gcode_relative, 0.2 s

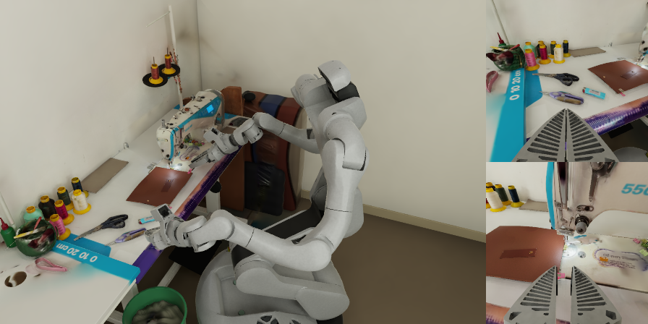R 298 -379 52, 74 -28 -61, -36 -93 0, 26. L 477 87 95, 52 -64 -56, -78 -63 0, 0. Base. Camera 307 1094 1057, -13 -81 -56, -99 16 0

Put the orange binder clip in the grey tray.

T1 G91 G1 X-14.8 Y-23.7 Z-0.7 A-0.3 B-0.4 C-3.1 S26.5
